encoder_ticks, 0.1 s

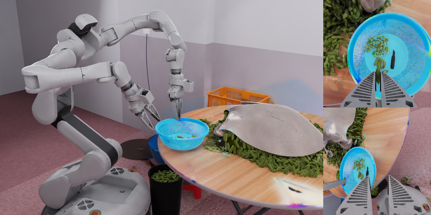R joints -31 -86 -17 -128 166 -29 -56, 465 -170 183, 37 40 -84, -21 -84 -50, 50. L joints -67 31 131 -95 -168 41 44, 498 89 122, 8 -9 -99, -20 -98 8, 12. Camera 1030 -1601 825, -33 88 -34, 94 35 0
1696,1065,1855,590,3932,1717,1410,50,1290,2405,3533,969,140,2515,2543,12

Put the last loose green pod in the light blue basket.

1696,1065,1855,590,3932,1717,1410,50,1335,2363,3522,1005,154,2488,2526,9
